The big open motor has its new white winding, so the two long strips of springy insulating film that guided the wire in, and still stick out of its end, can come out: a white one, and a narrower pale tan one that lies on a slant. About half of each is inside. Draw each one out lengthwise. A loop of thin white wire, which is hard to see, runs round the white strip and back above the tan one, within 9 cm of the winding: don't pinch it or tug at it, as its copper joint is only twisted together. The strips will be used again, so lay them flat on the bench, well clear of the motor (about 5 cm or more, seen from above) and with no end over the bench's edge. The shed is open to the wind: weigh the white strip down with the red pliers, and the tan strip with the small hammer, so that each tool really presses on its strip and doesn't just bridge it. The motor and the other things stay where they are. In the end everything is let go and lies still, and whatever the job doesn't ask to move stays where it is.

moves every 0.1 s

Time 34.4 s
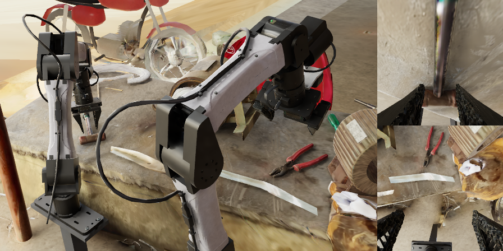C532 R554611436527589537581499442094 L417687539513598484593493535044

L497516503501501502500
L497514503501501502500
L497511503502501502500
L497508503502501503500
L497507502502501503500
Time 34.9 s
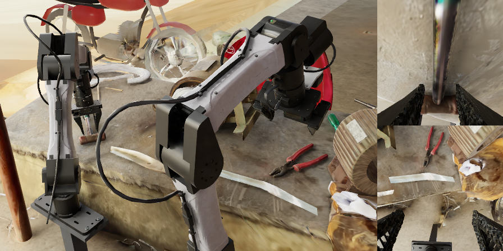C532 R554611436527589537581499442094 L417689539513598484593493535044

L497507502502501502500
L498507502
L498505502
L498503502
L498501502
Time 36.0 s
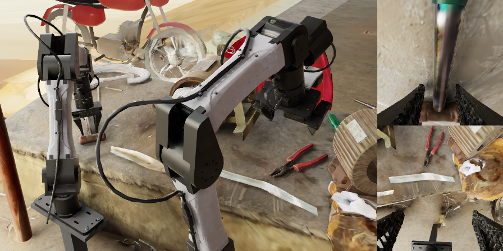C532 R554611436527589537581499442094 L416691540512598486594494535033

L501499499499500500460
L501499499499500500477
L501499499499500500484
L501499499499500500484
L500499499499500500484
L500489499
L500479499
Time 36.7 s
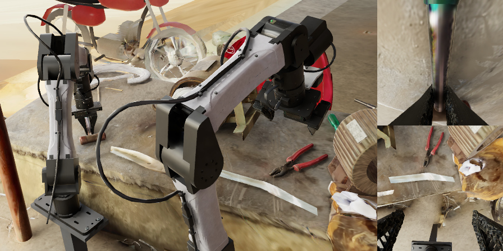C532 R554611436527589537581499442094 L416691540512598486594494534016

L501461498
L502445498
L514447488500496500490
L525454477500492499490
L540464462499489499490
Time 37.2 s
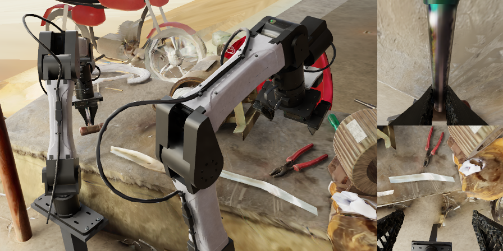C532 R554611436527589537581499442094 L418681538510598484593497537016

L549468455500487498490
L553473455501484497490
L554476459502482496490
L553480465504480496490
L554482468505480496490
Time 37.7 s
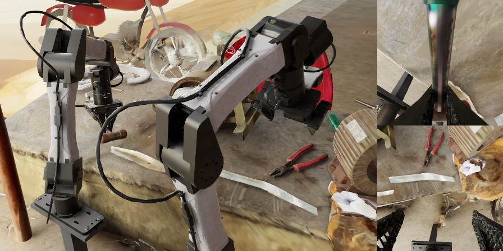C532 R554611436527589537581499442094 L437677519510598480587501549016

L554484468506479495490
L555484468505479495490
L551484471505479494490
L547485475505480494490
L538492483504483494490
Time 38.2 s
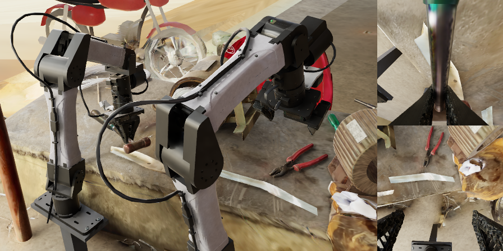C532 R554611436527589537581499442094 L454676505511598484577502563016

L531499490504487494490
L523503498504490493490
L519505502504493493490
L516502503504495493490
L515500503504497493490
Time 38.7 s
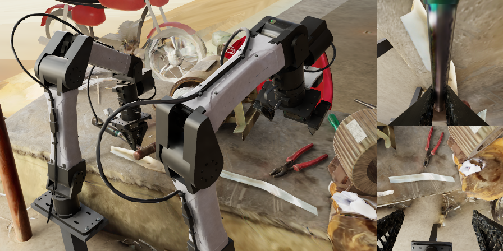C532 R554611436527589537581499442094 L459680503512598486571501570016

L513497502503498494490
L511495501502499494490
L510494501502499494490
L510494500501499494490
L510494500501499494490
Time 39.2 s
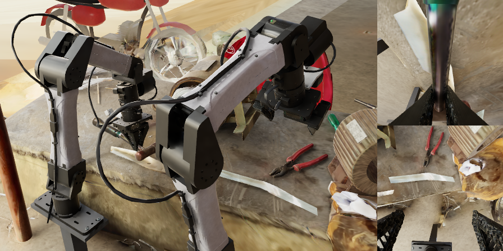C532 R554611436527589537581499442094 L460681504513598487571500571016

L508494500501500495490
L506495500502500496490
L504495500502500497490
L502495500
L501495501
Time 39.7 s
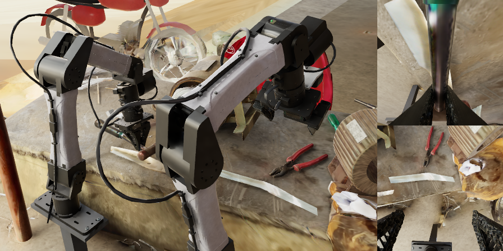C532 R554611436527589537581499442094 L462680503518598488570496571016

L500497501
hold
hold
hold
L500509502500503500490
L501517503500506500490
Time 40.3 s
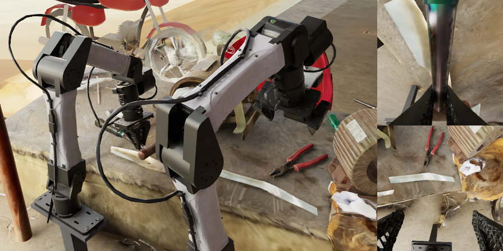C532 R554611436527589537581499442094 L462680504518598489570495571016

L501521503500506501490
L501523503499505501490
L500521502499504501490
L500519501498504502490
L499514500498504502490
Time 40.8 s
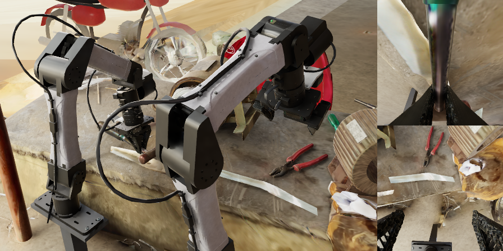C532 R554611436527589537581499442094 L463684504519598490572493569016

L499512501498503502490
L499511500498503502490
L499511500498503502490
L498511499497503502490
L498509499498503502490
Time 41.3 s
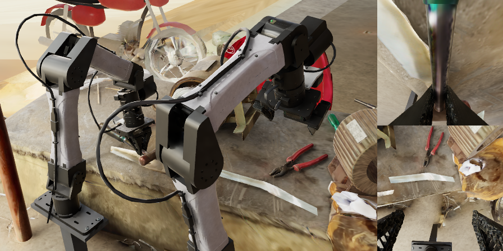C532 R554611436527589537581499442094 L463686504518598488573495568016

L499505499
hold
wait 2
L498501500
hold
hold
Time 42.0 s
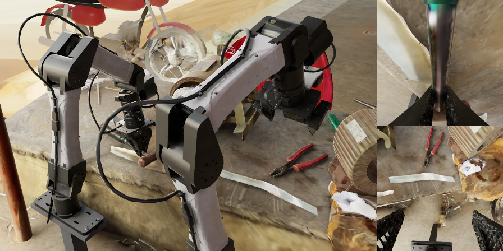C532 R554611436527589537581499442094 L463686504518598488574495567016

hold
R502511512499502501500 L499500500500499501506
R504522523498503502500
R508535535496506503500 L499500499499499500514
R514543542495509503500 L500500499499499500508
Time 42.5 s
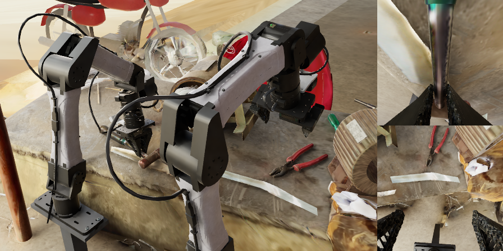C532 R553618443523591534582500443094 L463687504517598488574495567023

R519546547496511502500 L500500499499499500515
R521546549497512501500 L500500500499499500509
R523546551497513501500 L499487500500500500506
R524547552497513501500 L499474500
R525548552497513501495 L496457499501500501500
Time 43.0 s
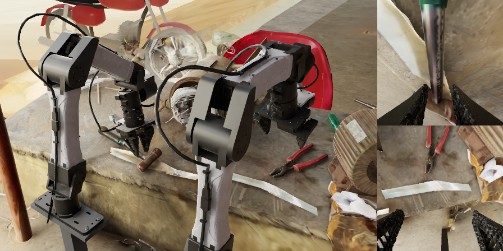C532 R558636460520595524577500436094 L463686504517598487574496567035

R526545553498513500495 L494443498503499502500
R528539555499513499500 L490442494506499505500
R528536555499512498500 L486448490507499508500
R527536551499512499500 L485462487505499510500
R525537546498511500500 L484471489504498510500
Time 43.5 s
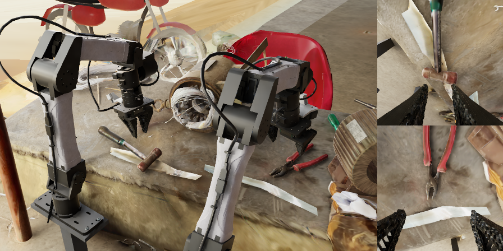C532 R566656480518597516569499428089 L462668504515599494575492566035

R523534539497510500500 L486479494504498508500
R522532535496509500500 L489483496504498506500
R518528526495508501500 L492485499504498504500
R515526519494507501500 L494487500503498503500
R510522507493506502500 L494488501503498502500
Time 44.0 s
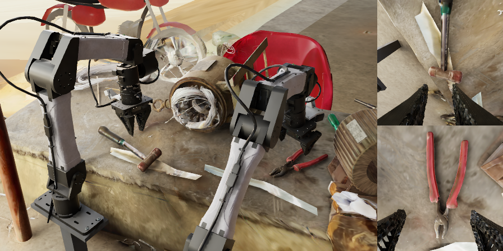C532 R576667497519597516563500422089 L460665503509599495575496566035

R507519500493505502500 L495489501503499502500
R503514493493504502500 L495490501503499502500
R501511491493503502500 L495490501504499502500
R500509491494502501500 L496491501503499501500
R500509492494502501500 L497493500
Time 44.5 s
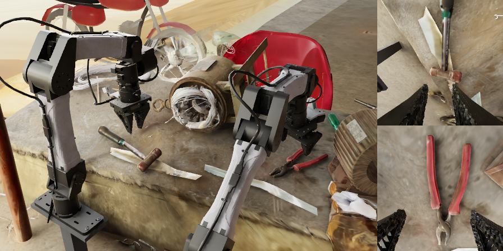C532 R578670500518597514561500421089 L459662503508600498574496567035

R499510491494502501500 L499497500
R500510491494502501500
R500510492495502501500
R500506495497502500500
R500502497
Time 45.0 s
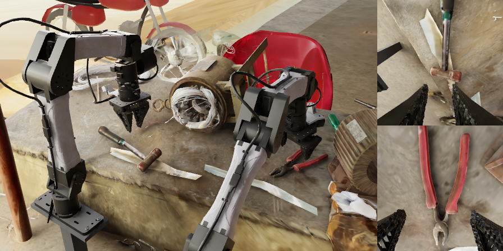C532 R577672498517598509560497420089 L458662503508600498574496567035

hold
hold
hold
hold
R499509498500500500495
R499518496500500500495
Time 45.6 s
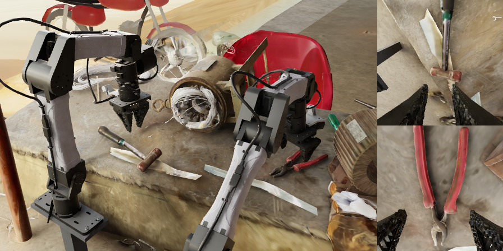C532 R577674497517598507559496420087 L458662503508600498574496567035

R500521496
R504513503505501497500
R508501510508500496500
R508499512508500495500
R508500511507500496500
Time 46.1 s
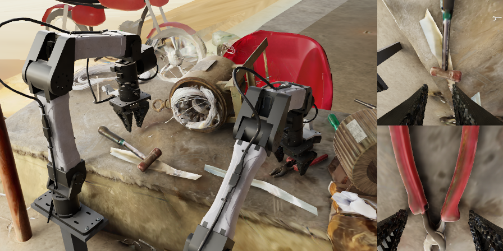C532 R575683493514599503559494420085 L458662503508600498574496567035

R507501509506500497500
R507501509505500497500
R506500508505500498500
R505500507504500498500
R505500506504500498500
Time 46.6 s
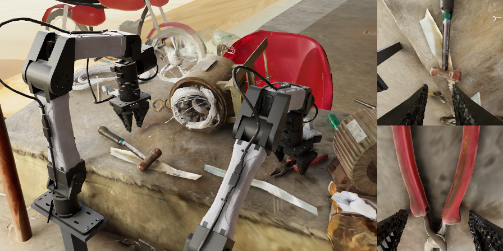C532 R576683494515599505559495420085 L458662503508600498574496567035

R505500506504500498500
R505500506503500498500
R504500506503500499500
R504500505503500499500
R502501503
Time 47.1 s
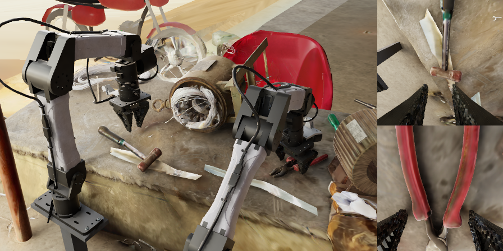C532 R577683495517598507559495419085 L458662503508600498574496567035

hold
hold
R504500503502500498500
R507498506503500497500
R507498506503500497460
R505499504503500498460
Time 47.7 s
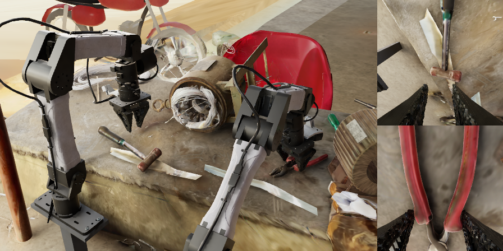C532 R578683496519598509559496419065 L458662503508600498574496567035

R503499501501500499460
R502499501501500499460
R502499501501500500460
R502499502501500500460
R501490501
R500481500
R498465498
R496450496
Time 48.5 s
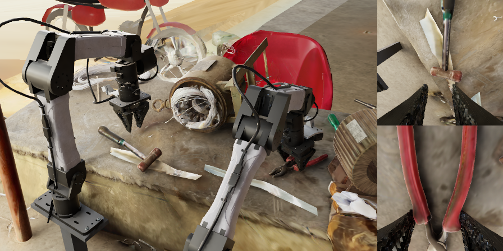C532 R578683496519598508559495419061 L458662503508600498574496567035

R489444490502498499490
R483443484503496498490
R472450474503494498490
R466456471504492498490
R468462476506490497490
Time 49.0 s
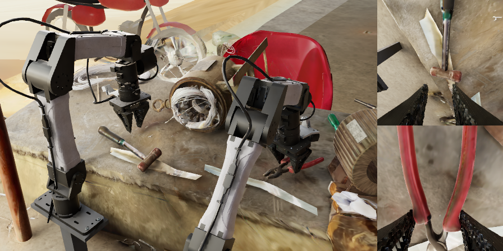C532 R571676485516599503559493420061 L458662503508600498574495567035

R471467486508489496490
R478474497509490496490
R483479501509492496490
R489481506509494497490
R491482507509495497490
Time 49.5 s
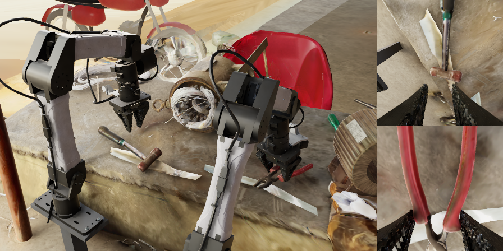C532 R562677476516599504564492424061 L458662503508600498574495567035

R494478510509496497490
R495476512509496497490
R496473513508496497490
R496472513508496497490
R496472511507496498490
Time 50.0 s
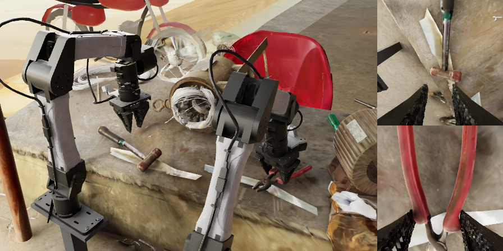C532 R561679476517598505565493424061 L459662503508600498574495567035

R496472511507496498490
R496472510507496498490
R496472510507496498490
R497475509506497498490
R497483507504498499490
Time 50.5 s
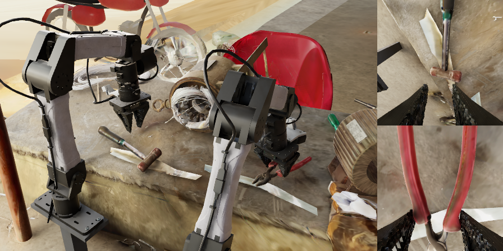C532 R560673477519598511566495425061 L459662503508600498574495567035

R499493504
R500498502
R501499501
R501499501
hold
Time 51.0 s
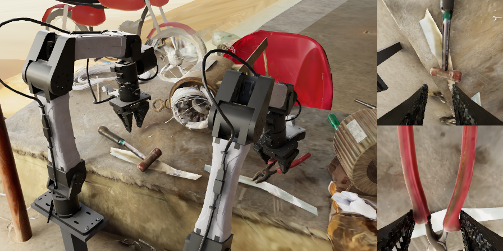C532 R560671478519597512567496426061 L459662503508600498574495567035

hold
R500502499
R500503499
R501503499
R501502500
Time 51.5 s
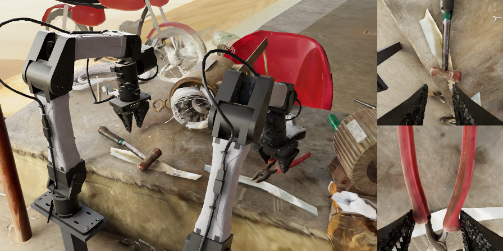C532 R560671478519597512567496426061 L459662503508600498574495567035

R501502500
R501503500
R500503499
R500503499
R500503499
R500503499
R500503499
R500512501
R501522502
R501529502
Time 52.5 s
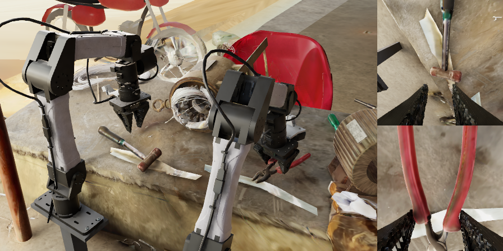C532 R560673478519597512567496426061 L459662503508600498574495567035

R501533502
R500529501
R501523501
R501517501
R500514501
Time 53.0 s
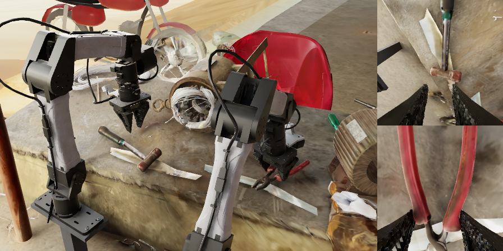C532 R561679479519598511567496426061 L459662503508600498574496567035

R499513499
R499512498
R499511498
R499512497
R498511497
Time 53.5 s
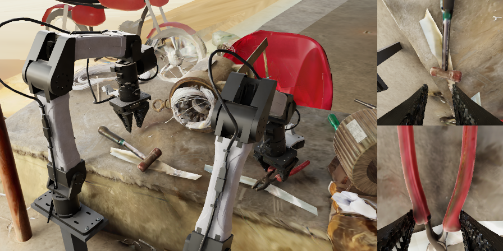C532 R561680479519597512567496426061 L459662503508600498574496567035

R499510497
R499506499
R500502501
hold
hold
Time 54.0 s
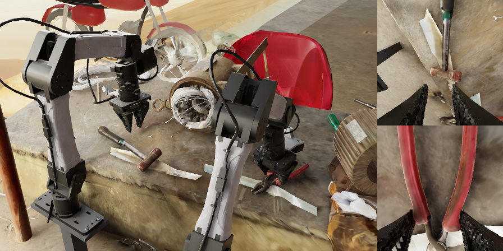C532 R561682479519597512567496426061 L459662503508600498574496567035

hold
hold
R500500500500500500522
R500500500500500500522
R500499500500500500519
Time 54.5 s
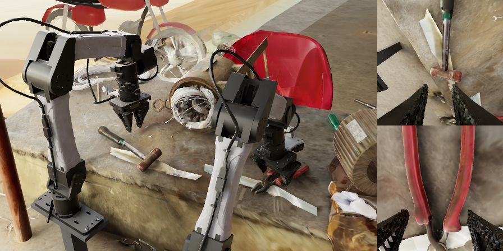C532 R561682479520597513567496426081 L459662503508600498574496567035

R498500497
R498500496
R498500497
R497488495
R496476494
R493460492
R491444490
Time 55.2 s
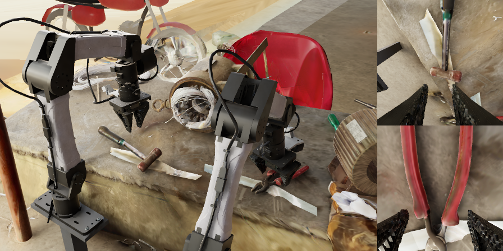C532 R560679478518598511567495426081 L459662503508600498574496567035

R490438490
R488442488
R488457487
R489469487
R492477490
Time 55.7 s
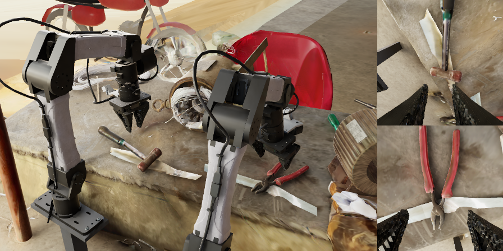C532 R557665475519597513568496427081 L459662503508600498574496567035

R494480493
R496480496
R497481498
R498481499
R499482500
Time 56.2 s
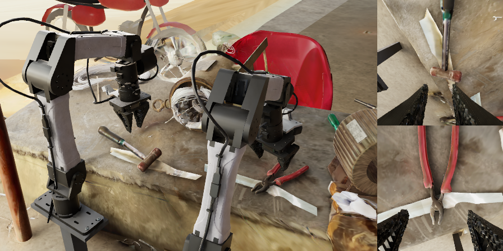C532 R556664474518598511568496427081 L459662503508600498574496567035

R499482500
R499482500
R499484500
R499490500
R500497499
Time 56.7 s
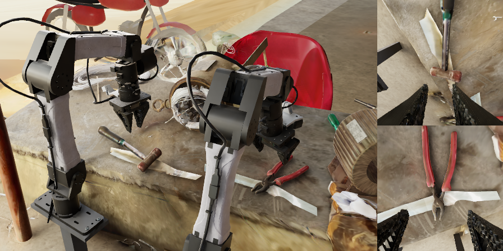C532 R555659474519597514567497426081 L459662503508600498574496567035

R500502499
R501503500
R501503500
R501502501
R501502501
R501502501
R501503501
R501503501
R501503500
R501503500
R501503500
R501502500
R501503500
R501502500
R501502500
R500503500
R500503500
R500502500
hold
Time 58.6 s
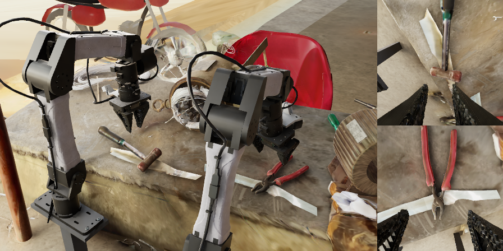C532 R555660473519597513567497426081 L459662503508600498574496567035

hold
hold
hold
hold
hold
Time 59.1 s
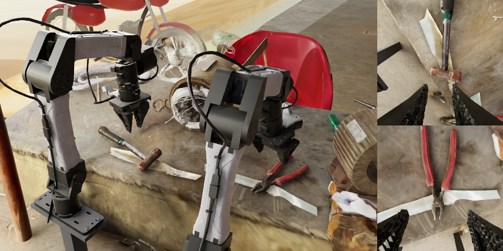C532 R555660473519597513567497426081 L459662503508600498574496567035

hold
hold
hold
hold
hold
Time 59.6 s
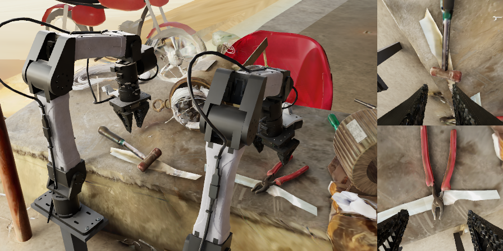C532 R555660473519597513567497426081 L459662503508600498574496567035

done
